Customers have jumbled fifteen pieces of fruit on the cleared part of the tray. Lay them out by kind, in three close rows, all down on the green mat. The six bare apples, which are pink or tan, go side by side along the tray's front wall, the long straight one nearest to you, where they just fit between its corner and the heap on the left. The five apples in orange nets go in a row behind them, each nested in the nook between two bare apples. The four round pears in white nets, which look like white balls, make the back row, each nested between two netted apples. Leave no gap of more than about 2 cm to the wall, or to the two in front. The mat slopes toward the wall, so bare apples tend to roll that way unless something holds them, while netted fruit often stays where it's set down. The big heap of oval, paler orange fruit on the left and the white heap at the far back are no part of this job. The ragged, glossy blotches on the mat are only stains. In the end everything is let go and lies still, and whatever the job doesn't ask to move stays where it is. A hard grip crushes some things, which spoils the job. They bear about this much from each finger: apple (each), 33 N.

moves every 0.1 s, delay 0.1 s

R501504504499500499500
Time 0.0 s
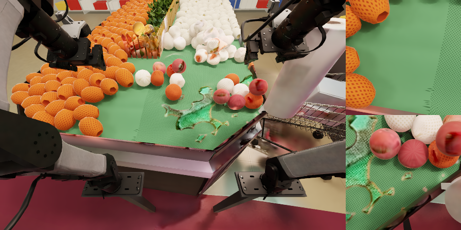C550 R564559353502587548600498500094 L429560350499588547600501501094

R503508508499501498500
R506519520496503492500
R509527531494504487500
R516539547491508476500
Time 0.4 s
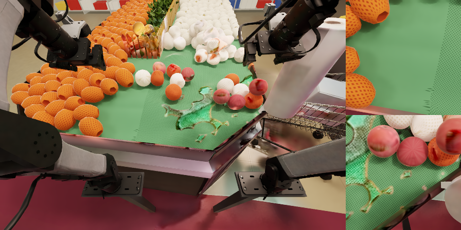C550 R564563355504589545600496499094 L429560350499588547600501501094

R522547555488510467500
R529550556488511461500
R534546554489512458500
R539534541494511463500
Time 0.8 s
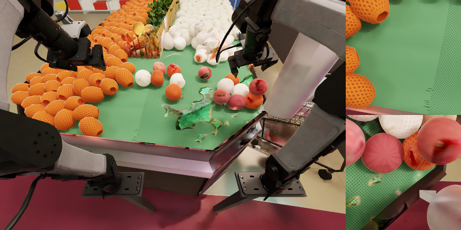C550 R569584370534591524594466497094 L429560350499588547600501501094

R540524530497509468500
R534510516500506477500
R528502511502504483500
R522498506503503489500
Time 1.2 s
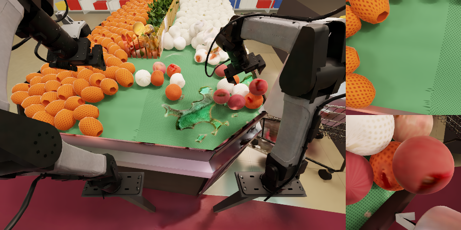C550 R576595380557580515582443496094 L429560350499588547600501501094

R516498503501502491500
R512500500500502493500
R510498500499501494500
R510499499499501494500
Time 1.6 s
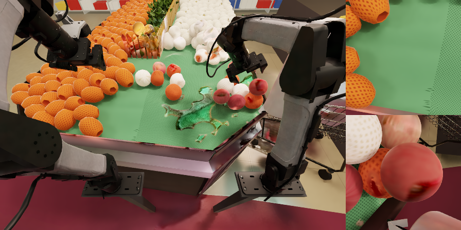C550 R579595381560578517580440493094 L429560350499588547600501501094

R510499499499501494500
R508500499499501495500
R506501499499501496500
R503502499
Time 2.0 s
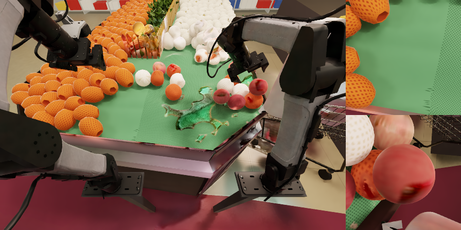C550 R580594381563576517578437492094 L429560350499588547600501501094

R501502498
hold
hold
hold
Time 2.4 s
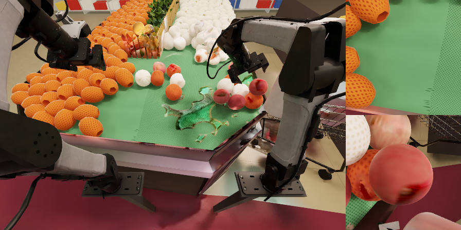C550 R581595381565574516576435493094 L429560350499588547600501501094

hold
R506506500
R513512500499501501500
R522521502
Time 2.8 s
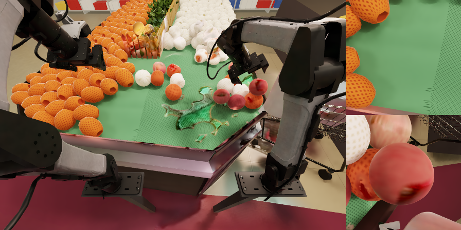C550 R582596380565574515576435492094 L429560350499588547600501501094

R526524506
R525525509503499502500
R522521512505497502500
R516514515506496502500
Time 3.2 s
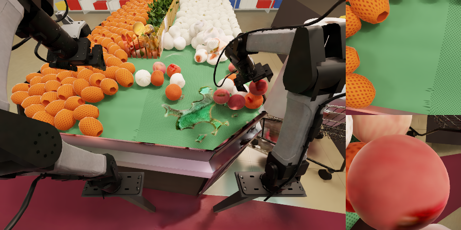C550 R592607379567574508575434492094 L429560350499588547600501501094

R512509515506496502500
R506502515507496502500
R504500513506496502500
R501497510505497502500
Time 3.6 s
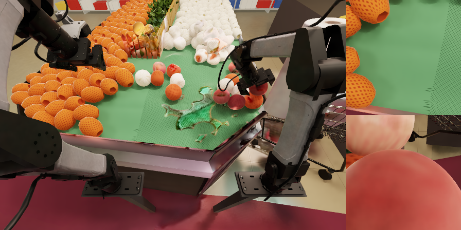C550 R597612380567574509575434492094 L429560350499588547600501501094

R499494508504497502500
R498493507504498502500
R498493506504498502500
R498493505503498502500
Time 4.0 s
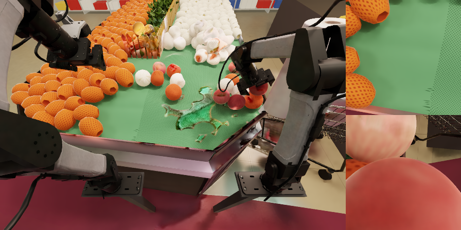C550 R597613381566574511575434492094 L429560350499588547600501501094

R498493505503498502500
R498493504503498502500
R498493504503499502500
R498494502503499502500
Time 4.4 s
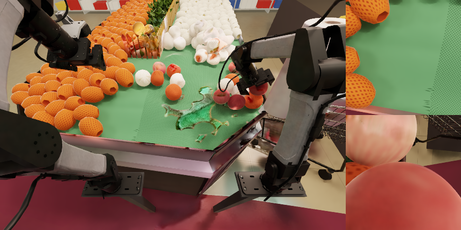C550 R597613382566574512575434493094 L429560350499588547600501501094

R499494501
R499496501
hold
hold
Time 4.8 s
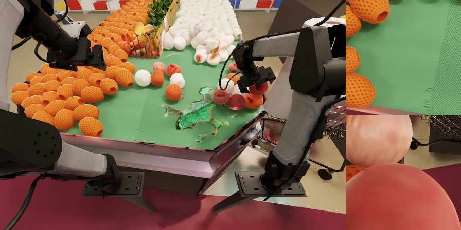C550 R597611382565575515576436491094 L429560350499588547600501501094

hold
hold
R500501500499500500495
R500501500499500500495
R500501500499500500492
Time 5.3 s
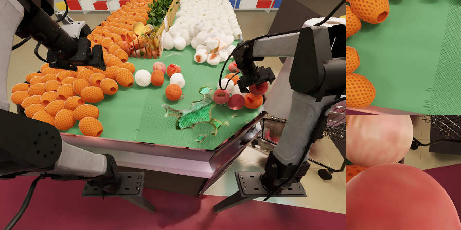C550 R597612382565575515576436491091 L429560350499588547600501501094

R500501500499500500492
R500501500499500500492
R500501500499500500492
R501501500499500499492
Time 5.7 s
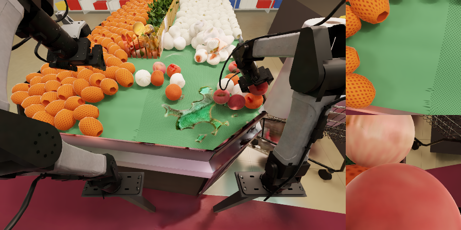C550 R596612382564575515577436492080 L429560350499588547600501501094

R502500500500500499492
R501500500500500499495
R501500500500500499495
R497491502501500499506
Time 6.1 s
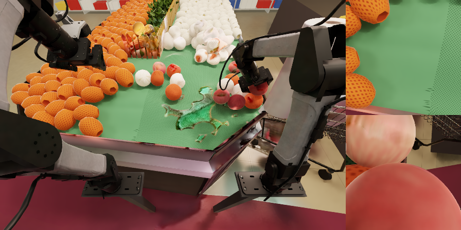C550 R596612382564576515577437492078 L429560350499588547600501501094

R493481504502500498500
R480466510504500499500
R468452515505500500500
R446454499504497505500
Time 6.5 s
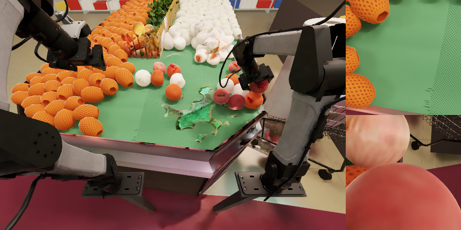C550 R595607384564576516577437490079 L429560350499588547600501501094

R431466476500494509500
R427485445494491515500
R428487429495490520500
R434488420497489524500
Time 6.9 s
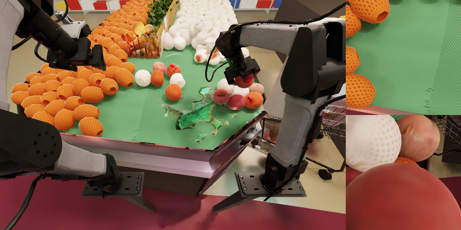C550 R573600380554581522583445499079 L429560350499588547600501501094

R437493418498489526500
R438505420497488527500
R437514421495488528500
R437519425495489527500
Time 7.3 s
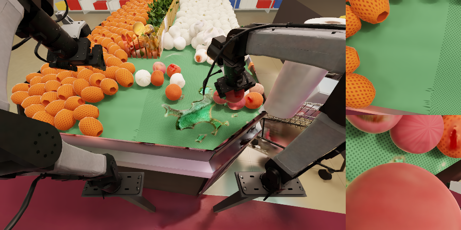C550 R555599354531592524593465515079 L429560350499588547600501501094

R436519429497490527500
R442519440498493524500
R449519449499497521500
R463516468500501516500
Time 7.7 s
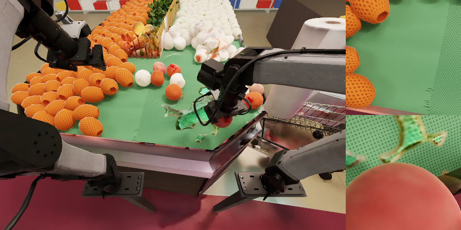C550 R541606333512597520594482530079 L429560350499588547600501501094

R472514481500502513500
R481506493501503511500
R485500497502503509500
R488497498502502508500
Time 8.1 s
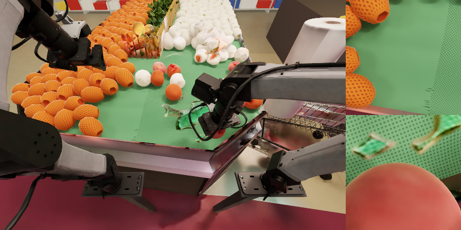C550 R534612324504598518595491531079 L429560350499588547600501501094

R489496497502501507500
R491496497501500506500
R491496496501500506500
R493497497501500505500
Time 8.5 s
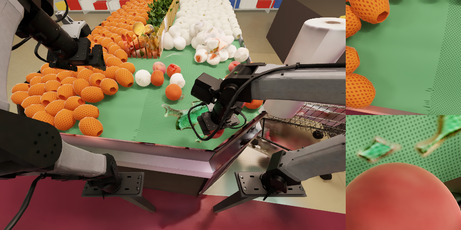C550 R533612324501598519595493529079 L429560350499588547600501501094

R495498498500500504500
R497500499
hold
hold
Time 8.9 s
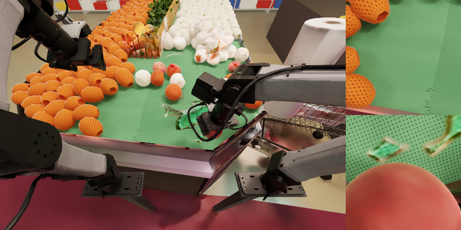C550 R531611324497598520596497529079 L429560350499588547600501501094

hold
hold
R500508500
R499517499
R498529499
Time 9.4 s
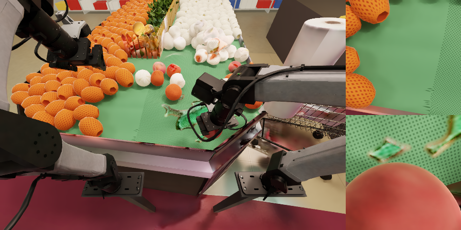C550 R531613324497598520596497529079 L429560350499588547600501501094

R496537500
R494536502
R493534504
R493528504
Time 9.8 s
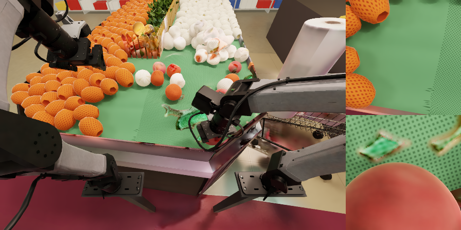C550 R532623322498598519596496529079 L429560350499588547600501501094

R493524504
R495520503
R496517503
R497514502
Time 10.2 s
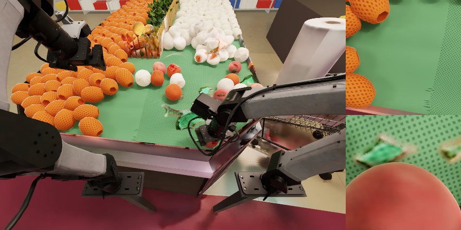C550 R531629323496598520596497529079 L429560350499588547600501501094

R498513501
R499512500
R500511499
R500509499499500498515
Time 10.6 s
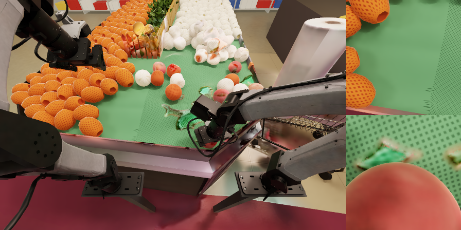C550 R530631323495598521596498529079 L429560350499588547600501501094

R500508499499500498515
R501508499499500497509
R504508497498500496500
R505508497498500496500
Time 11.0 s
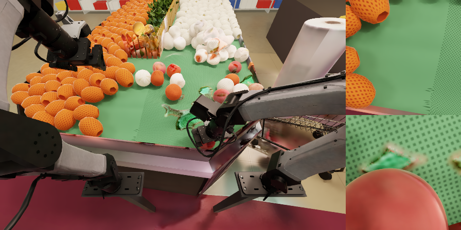C550 R529631324494597522596500529093 L429560350499588547600501501094

R505507497498500496500
R504506498498500497500
R504504498
R503502499
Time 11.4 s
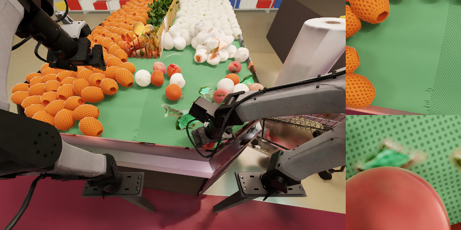C550 R530633323496598520596498529093 L429560350499588547600501501094

R502500499
R502500499
R502500499
R502500499
R502500500
R501493499
R501485499501500500500
R501466497
R502447495502500501500
R509431514503499502500
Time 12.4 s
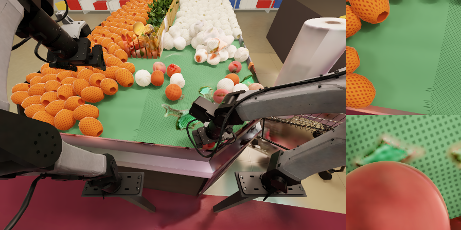C550 R530630323497598520596497529093 L429560350499588547600501501094

R520426531503499501500
R535439553
R542452563500496496500
R541467568499492496500
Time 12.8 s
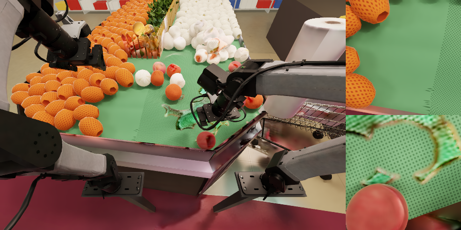C550 R535609337494596526597499524093 L429560350499588547600501501094

R536478570498489497500
R532485572498488499500
R529488575499488500500
R523494567499489501500
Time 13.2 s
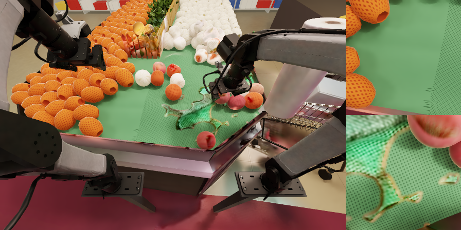C550 R547603359499597525597495523093 L429560350499588547600501501094

R518499557499489502500
R510504536499491502500
R504505523499492503500
R499501511500494503500
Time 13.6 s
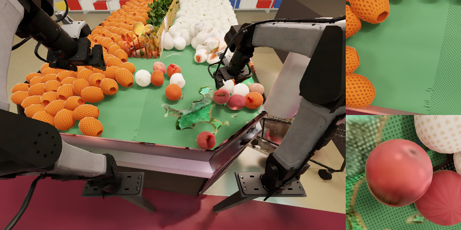C550 R556605379499597524595494529093 L429560350499588547600501501094

R497496509501496504500
R498493508502497504500
R498493507502498503500
R499493507502498503500
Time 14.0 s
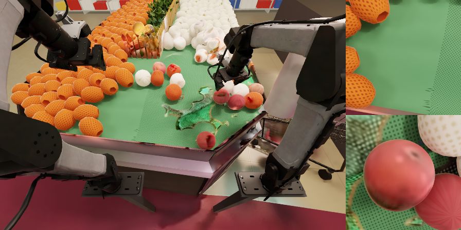C550 R555607380498598522595494532093 L429560350499588547600501501094

R499493507502499503500
R499494506502499503500
R499497503
hold
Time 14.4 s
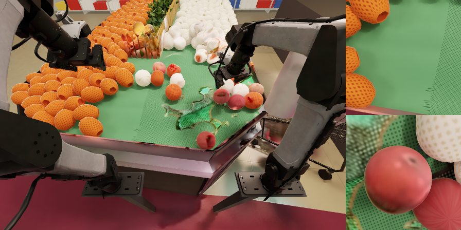C550 R555605381497597524594495533093 L429560350499588547600501501094

hold
hold
hold
hold
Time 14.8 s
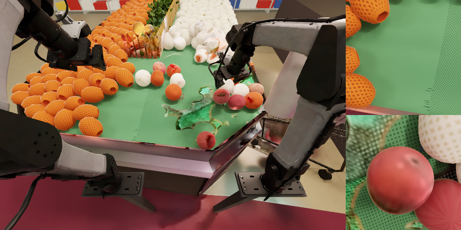C550 R555605381495597523594497533093 L429560350499588547600501501094

R499509501501501496500
R497518501502502492500
R497531502502503489500
R497544502502504487500
R500548505502504490500
R504544509503504493500
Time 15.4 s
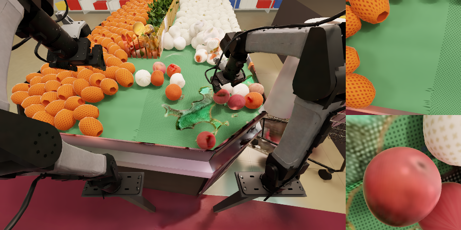C550 R554613381502597523594490534093 L429560350499588547600501501094

R506533511504504495500
R505526511505503496500
R505519508504503497500
R505517505503503497500
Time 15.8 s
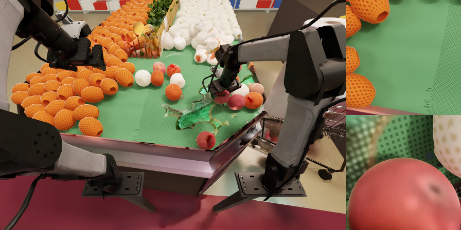C550 R554623383505597524594487533093 L429560350499588547600501501094

R504513503502503497500
R504512500501502497500
R504510499501502497500
R504510498501502497500
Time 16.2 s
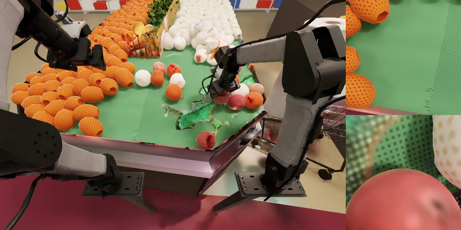C550 R554625385505597526594487533093 L429560350499588547600501501094

R505510497500502497500
R505510497500502497500
R505509497500502497495
R505509497500502497495
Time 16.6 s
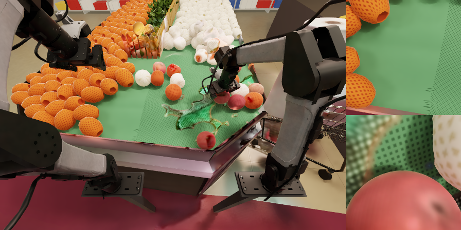C550 R554625385505596526594486532092 L429560350499588547600501501094

R504509496500502498492
R503509496500502498492
R502508495499502499492
R502508495499502499495
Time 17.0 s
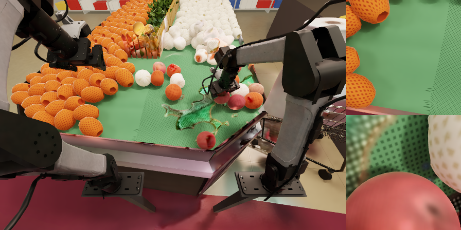C550 R554625385506596527594485532086 L429560350499588547600501501094

R502508495499502499495
R502498495500502499506
R502487495502502499500
R503469491503502499500
R504451487504502500500
R495436472502501499500
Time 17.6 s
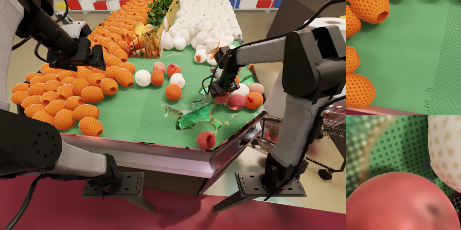C550 R554625385506596527594485532086 L429560350499588547600501501094

R486423459501500499500
R468429446499498498500
R454441438498497497500
R448459431495498496500
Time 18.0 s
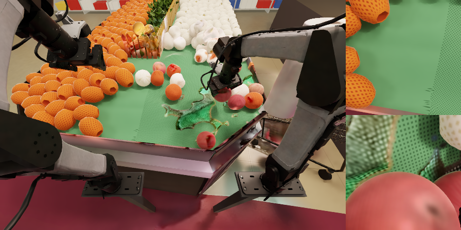C550 R548611374506597525593486535086 L429560350499588547600501501094

R450472428492499495500
R454479430492501495500
R455482434493502495500
R455489437493502494500
